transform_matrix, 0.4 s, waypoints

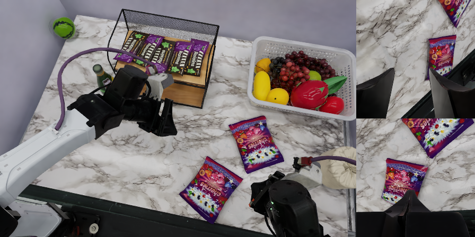R 200 -214 175, 67 7 -74, -20 -94 -27, 0. L 323 43 145, 28 -64 -71, -37 -76 54, 54. Camera 134 -29 779, 32 7 -94, 18 -98 -1
right matrix: 0.719 -0.198 0.666 0.200 -0.324 -0.944 0.069 -0.214 0.615 -0.266 -0.743 0.175; gripper: 0.000
left matrix: 0.888 -0.368 0.275 0.323 -0.113 -0.756 -0.645 0.043 0.445 0.541 -0.713 0.145; gripper: 0.054

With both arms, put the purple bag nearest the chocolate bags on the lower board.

right matrix: 0.743 -0.331 0.582 0.178 -0.404 -0.915 -0.003 -0.213 0.533 -0.233 -0.813 0.078
left matrix: 0.970 -0.207 -0.130 0.274 -0.209 -0.422 -0.882 -0.015 0.128 0.883 -0.452 0.124
